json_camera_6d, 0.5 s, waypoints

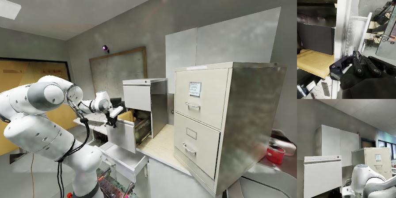R -311 251 956, 17 89 42, -40 45 -80, 10. Camera 734, -5 -97 -23
{"arm": {"position": [-0.311, 0.251, 0.956], "rotation": [0.901, 0.032, -0.433, -0.400, 0.450, -0.799], "gripper": 0.010}}

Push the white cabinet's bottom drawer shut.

{"arm": {"position": [-0.291, 0.243, 0.986], "rotation": [0.901, 0.029, -0.433, -0.399, 0.450, -0.799], "gripper": 0.000}}
